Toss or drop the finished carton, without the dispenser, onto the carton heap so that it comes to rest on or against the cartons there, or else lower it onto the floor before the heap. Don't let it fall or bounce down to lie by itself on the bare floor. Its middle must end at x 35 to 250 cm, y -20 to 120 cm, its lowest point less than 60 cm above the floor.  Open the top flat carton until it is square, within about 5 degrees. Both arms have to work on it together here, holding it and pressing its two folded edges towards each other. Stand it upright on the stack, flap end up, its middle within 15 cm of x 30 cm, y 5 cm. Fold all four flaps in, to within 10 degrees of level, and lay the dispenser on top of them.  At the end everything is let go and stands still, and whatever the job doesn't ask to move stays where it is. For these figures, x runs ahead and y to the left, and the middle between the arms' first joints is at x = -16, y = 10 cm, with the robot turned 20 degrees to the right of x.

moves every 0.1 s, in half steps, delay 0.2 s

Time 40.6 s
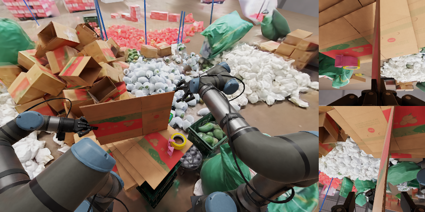C547 R524641396419556484532521408066 L412668359577558528467498594005

R473504481 L500510500
R480502486 L500508500
R481500490500500500464 L500510500
R477500491500500500464 L500510500
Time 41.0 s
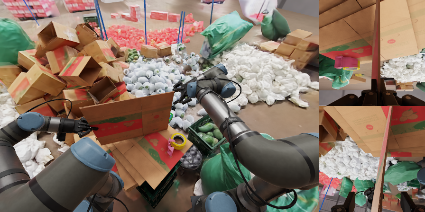C547 R520642393419556484532521408066 L412669359577558528467498594005

R470502490500500500465 L500514500
R468500490500500500481 L500512500
R479500493 L502510498
R489500495500500500470 L502506498
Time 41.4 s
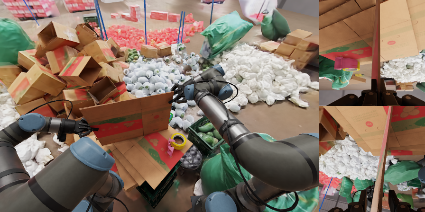C547 R515642391419556484532521408032 L412671359577558528467498594005

R500502498500500500470 L500502500
R500502500500500500471 L500500500
R500502500500500500487
hold
